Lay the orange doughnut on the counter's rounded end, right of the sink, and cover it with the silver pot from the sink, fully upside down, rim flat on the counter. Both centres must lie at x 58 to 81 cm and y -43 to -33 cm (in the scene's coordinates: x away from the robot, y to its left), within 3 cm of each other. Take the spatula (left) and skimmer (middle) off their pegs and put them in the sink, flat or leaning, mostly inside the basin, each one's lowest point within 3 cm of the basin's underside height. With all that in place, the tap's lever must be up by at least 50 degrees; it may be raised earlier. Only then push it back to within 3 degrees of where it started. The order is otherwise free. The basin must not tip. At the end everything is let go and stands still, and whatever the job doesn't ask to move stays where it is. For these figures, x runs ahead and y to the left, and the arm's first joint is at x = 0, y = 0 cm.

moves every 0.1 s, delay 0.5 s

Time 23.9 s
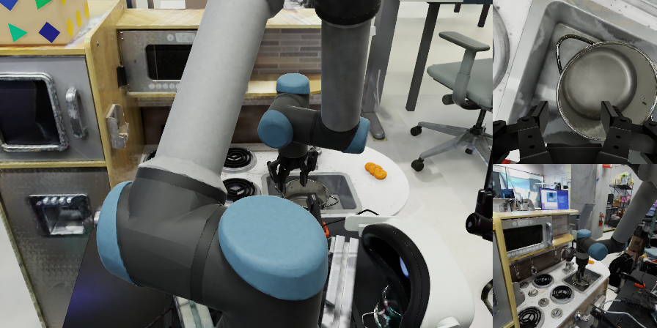C533 R533681487508600504591491541052

R499501498
hold
hold
hold
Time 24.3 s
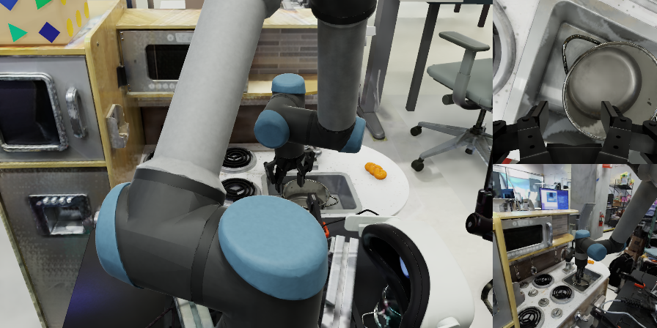C533 R532681487508600504591491541052

hold
hold
R496507503500504500476
R492515506500508500476
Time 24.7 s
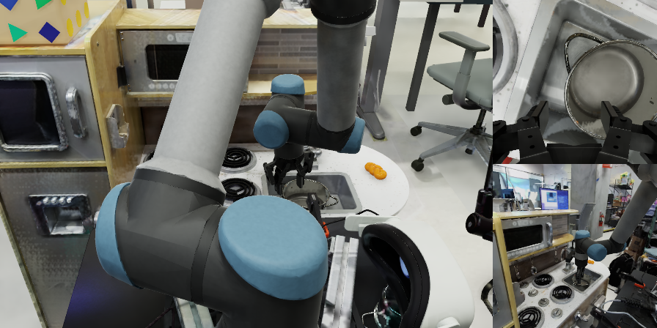C533 R531681486508600503591491541052

R492523506500508500476
R493529506500507500490
R495532504500504500491
R497532503
R499525502
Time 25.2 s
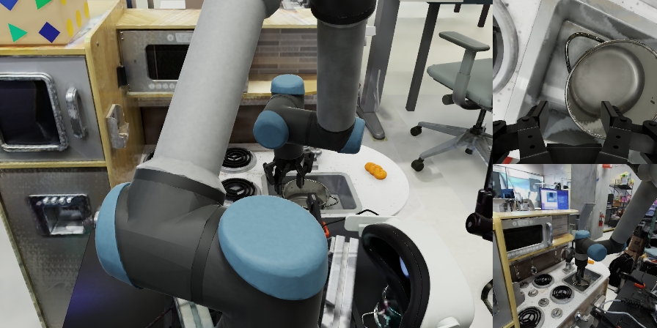C533 R531682487508600503591491540051

R500518502
R500511502
R500506502
R500504501
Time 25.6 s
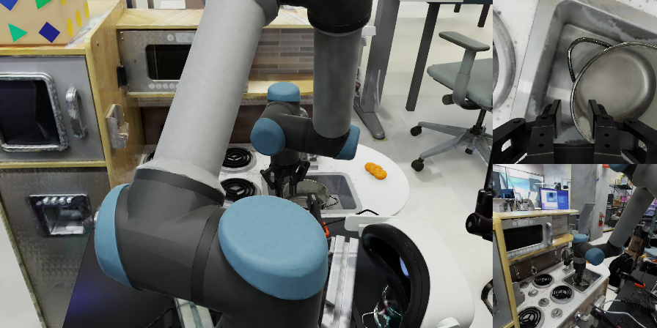C533 R529689488508600503593492535028

R500503501
R500502501
hold
hold
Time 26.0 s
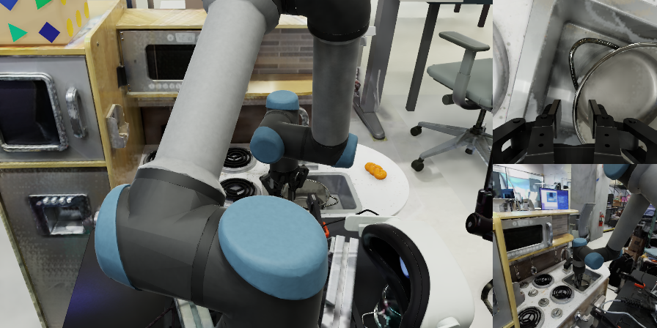C533 R529692488508600503593492535028

hold
hold
hold
R500499500500500500472
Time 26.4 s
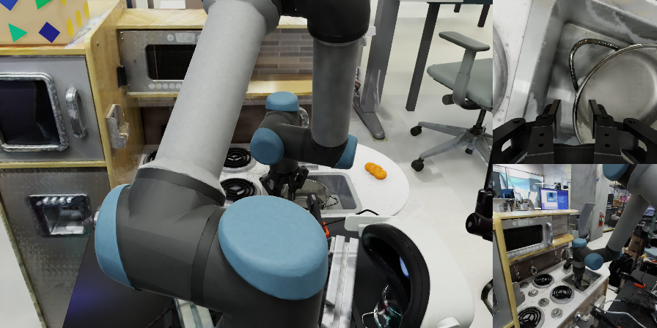C533 R529693488508600503593491535028

R500499500500500500472
R500499500500500500472
hold
R500499500500500500488
R500500500500500500493
R500500500500500500493
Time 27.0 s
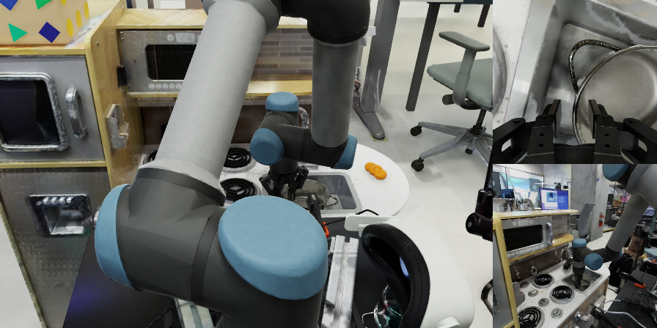C533 R529693488508600503593491535027

R500500500500500500493
hold
hold
hold
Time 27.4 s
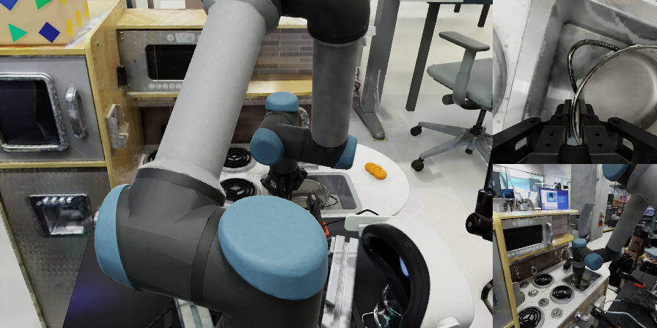C533 R529693488508600503593491535007

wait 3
R500487500
R500475500
R500452500
R500432500
R496426498
R491426497500498500493
R476441493500495500493
R462455490500491500493
R441471486500486500493
R424483482500482500493
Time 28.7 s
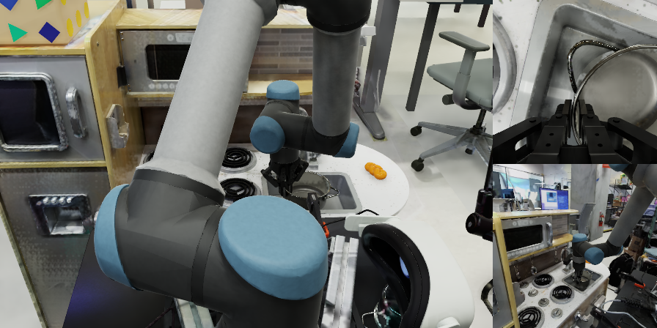C533 R529681488508600503593491535007

R411491479500479500493
R403495477501477500493
R408499478501478500493
R415501480501479500493
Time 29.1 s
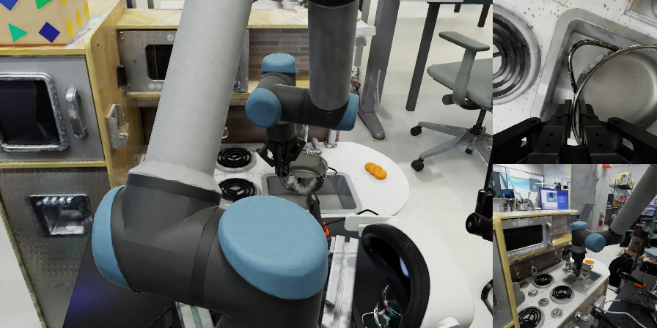C533 R523668487508600503592491539007

R435506485500484500493
R454510489500488500493
R471515493500493500493
R483519495500496500493
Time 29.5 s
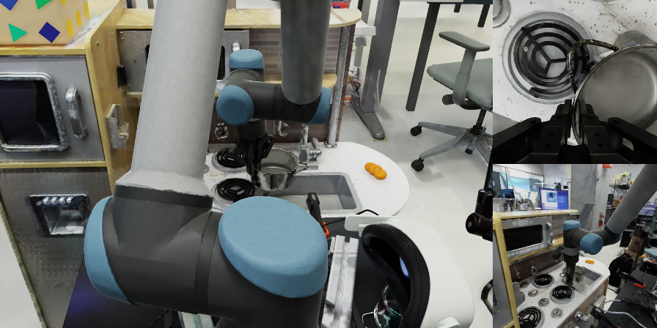C533 R501666482508600504583491555007

R491517496
R495513497
R498509498
R499506498
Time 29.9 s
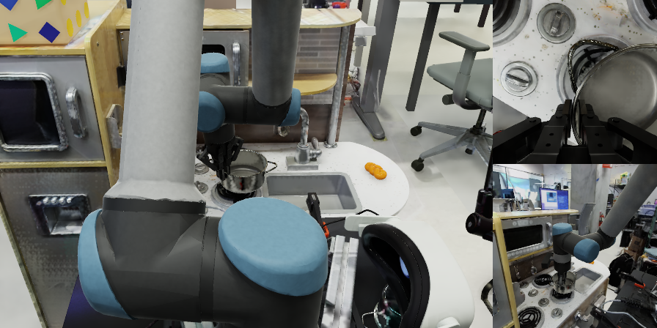C533 R486667479507600506576491565007

R499504498
R499503498
R500502498
hold
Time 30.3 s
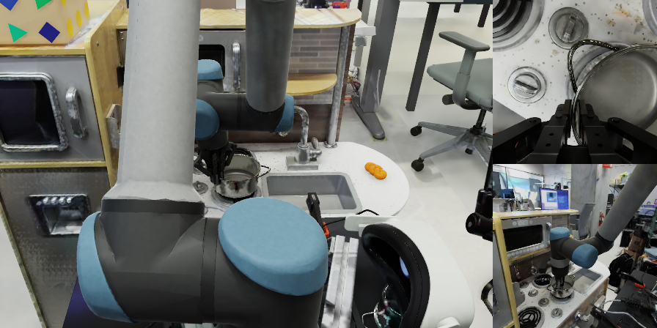C533 R484670479507600506575491566007

hold
hold
hold
hold
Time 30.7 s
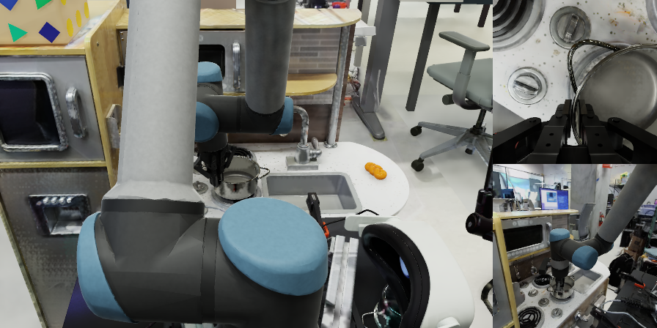C533 R484671479507600506574491566007

R500499501500500500525
R500499501500500500525
R500499501500500500525
R500499501500500500525
R500499501500500500513
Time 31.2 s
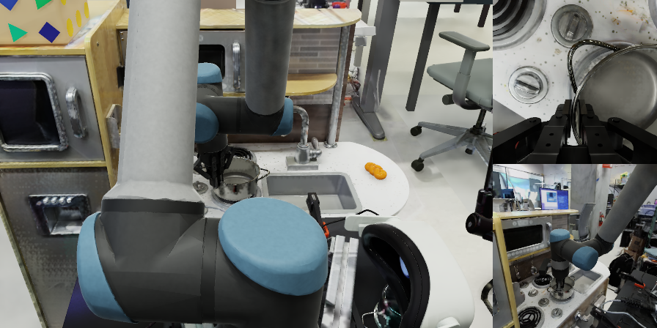C533 R484672478507600506574491566007

hold
R500499502
R500499502
hold
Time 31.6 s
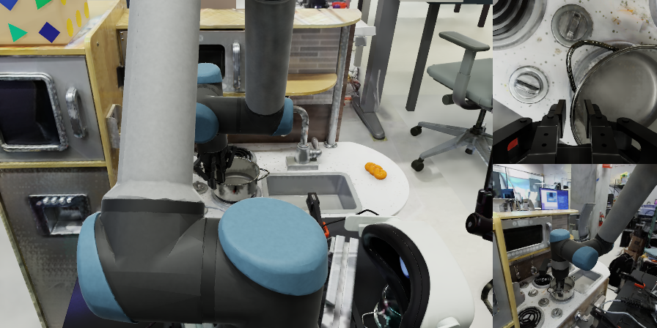C533 R484672478507600505574491566032

hold
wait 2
R500487499
R500474499
R506466501499502504500
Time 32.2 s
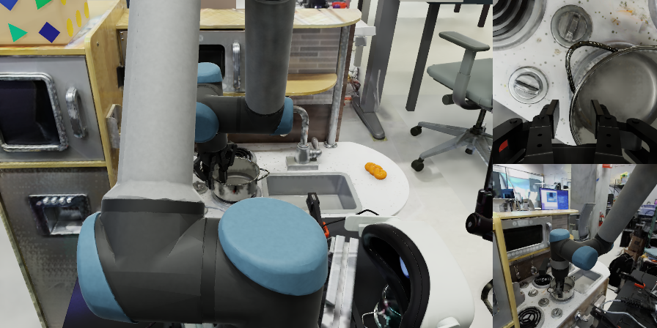C533 R484672479507600505574491566032

R511463501498504507500
R529471505494511517500
R547479510490517527500
R565485515487524536500
R577489518485528543500
R585490520484531547500
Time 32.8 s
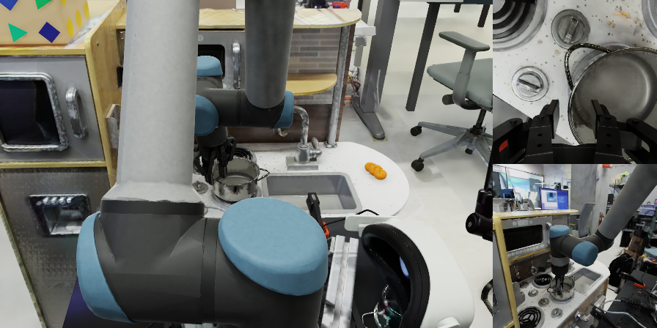C533 R484667479506600505575492566032

R588492521483533550500
R582498518483532550500
R574503515483530550500
R561512510483528552500
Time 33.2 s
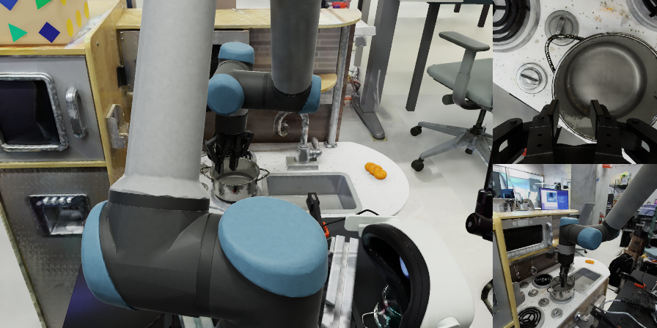C533 R494661481482598497582516555032

R551520506484526554500
R537524504486523550500
R527525502488520546500
R507524502491514539500
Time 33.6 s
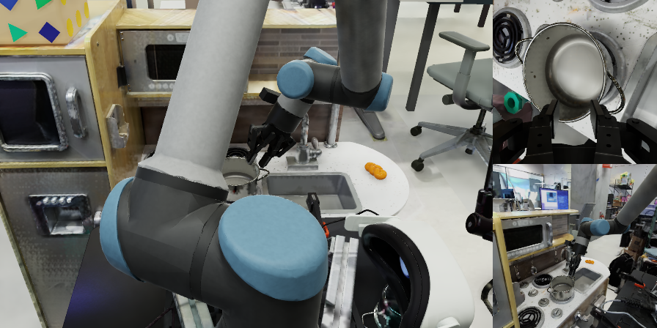C533 R513660486443582493578556529032

R489522502494510534500
R480518501497506525500
R475515501498504517500
R481511500499503510500
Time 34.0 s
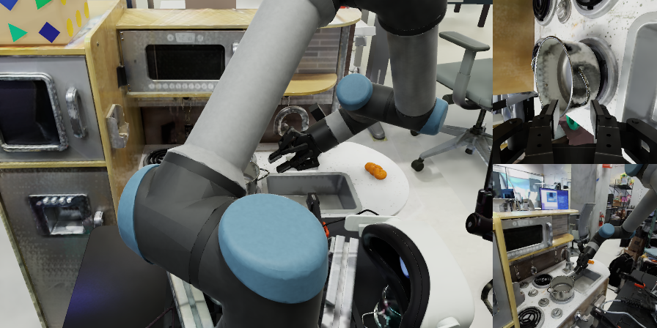C533 R522663487416554498554584509032

R487508500499502505500
R492506499
R495504499
R496504498
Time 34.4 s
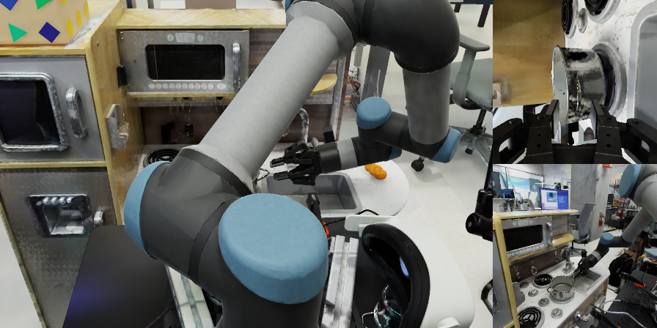C533 R519669488403525504526597500032

R497504498
R497503498
R498503498
R498501498
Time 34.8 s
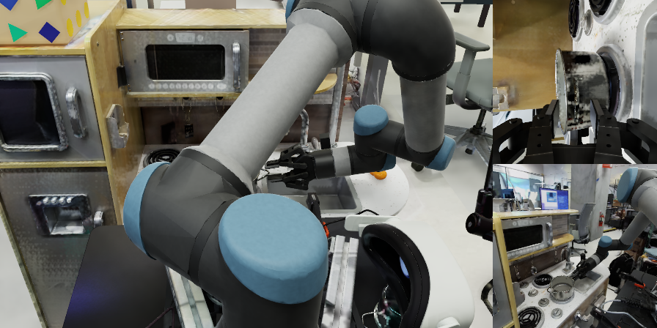C533 R517670488403522505522598500032

R499501499
hold
hold
hold
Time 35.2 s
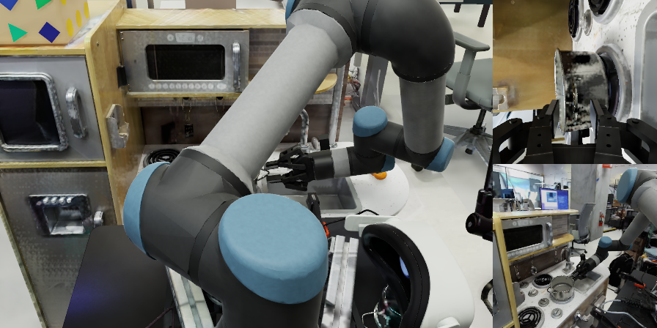C533 R516670488402521506521598499032

hold
R501499500500500500469
R501499500500500500469
R501499500500500500469
hold
R501499501500500500484
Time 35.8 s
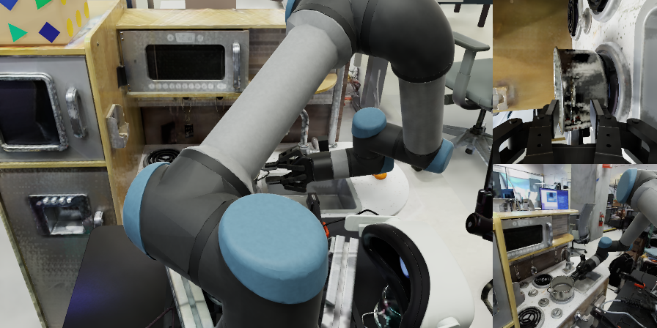C533 R516671488402521505521598499032

hold
R501499501501500500495
R501499501501500500495
hold
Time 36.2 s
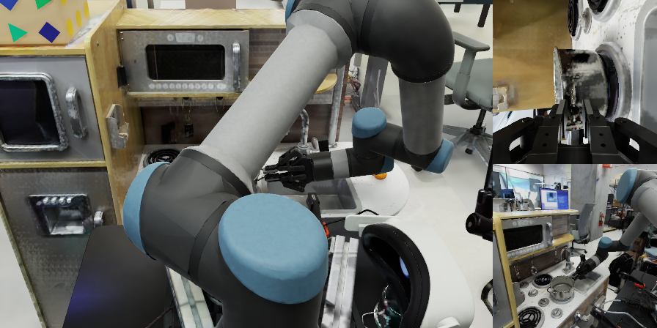C533 R516671487402521505521598499005

hold
hold
hold
hold
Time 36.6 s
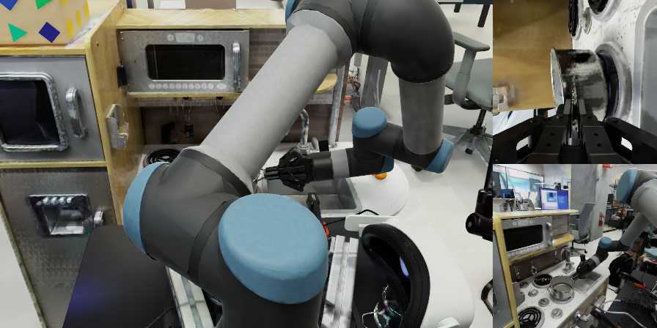C533 R516671487402521505521598499005

hold
R502487500500500498495
R504475500500499497495
R509458501500497484495
R513446502501494472495
R518438502502491458495
R520434503502489447495
R526437504504489441495
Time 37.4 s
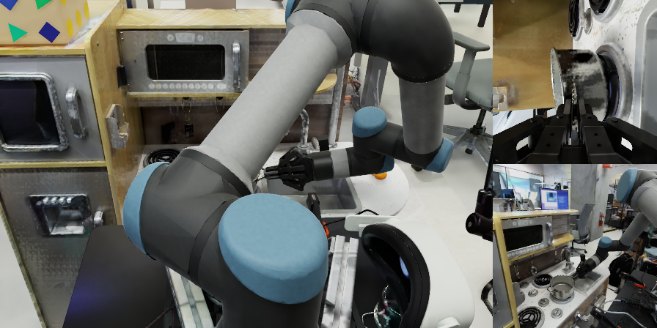C533 R516669488403522505522598500005

R533440506505488437495
R545448508508489436495
R555454509509488436495
R567464510512488436495
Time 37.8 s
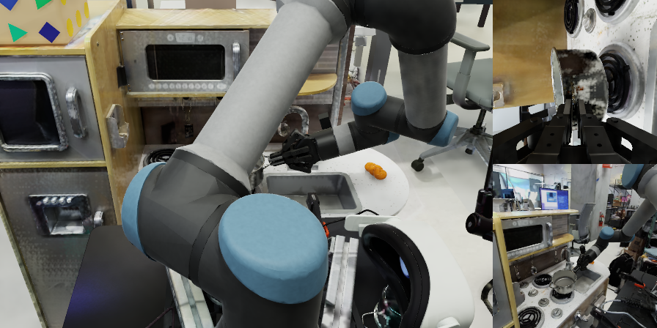C533 R520657488411545499545589502005

R577471511513487436495
R583480515515487437495
R586486519517487437495
R586495527519487438495
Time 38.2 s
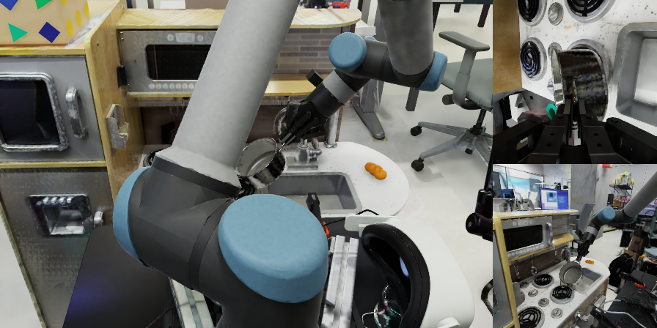C533 R529644489445584494583555512005

R585501532521487439495
R583510538523488439495
R580517542524488440495
R571524539522489446495
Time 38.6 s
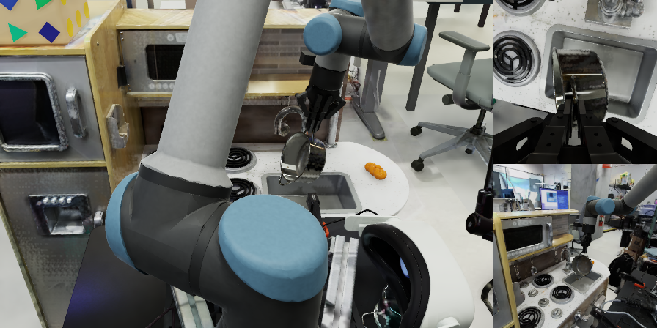C533 R548638492496600501596504526005

R563529535520490452495
R547537526515493464495
R533543518510495474495
R517547508506498485495
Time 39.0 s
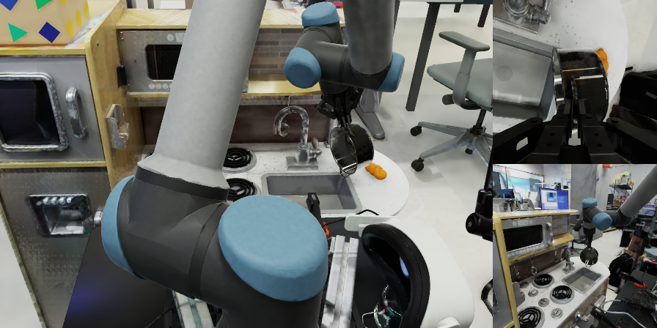C533 R570639501544587521581451532005

R507548502503499492495
R496546496502500496495
R488543491
R482541489
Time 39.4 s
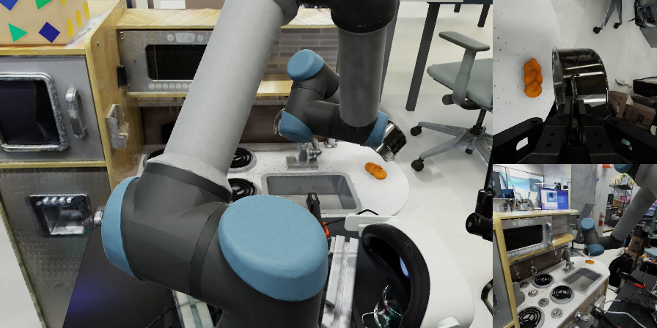C533 R583645509568564536557423528005

R479541488
R479541489
R480540489
R484532491
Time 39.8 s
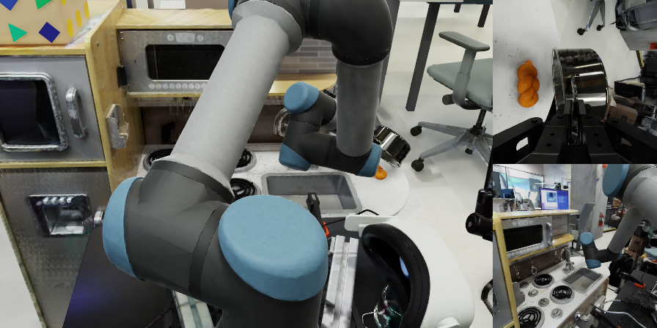C533 R586657510574555539548416526005

R489522494
R492514496
R495509498
R496506498
